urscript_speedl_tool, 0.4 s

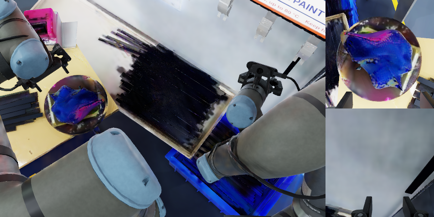R 343 1001 470, 47 60 64, 87 -21 -44, 45. L -320 886 401, 10 99 -12, -78 0 -63, 88. Camera 1903, 0 94 33, 100 0 0

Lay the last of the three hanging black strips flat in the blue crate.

speedl(in_tool([0.143, 0.101, -0.063, -0.01, 0.25, 0.48]), a=5) # right
rq_move(124) # right
speedl(in_tool([0.000, 0.000, 0.000, 0.00, 0.00, 0.00]), a=5) # left
rq_move(0) # left
